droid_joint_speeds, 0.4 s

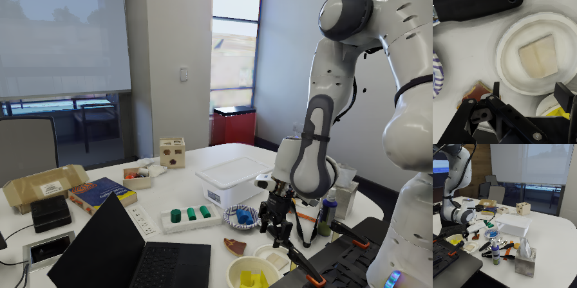R joints -24 38 7 -151 -35 189 -59, 361 -4 79, 2 15 -99, -96 28 2, 73. Camera -87 588 664, 73 -59 -34, -61 -79 3

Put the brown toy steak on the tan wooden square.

[0.44, -0.01, -0.06, 0.14, 0.53, -0.11, 0.53, 0.16]
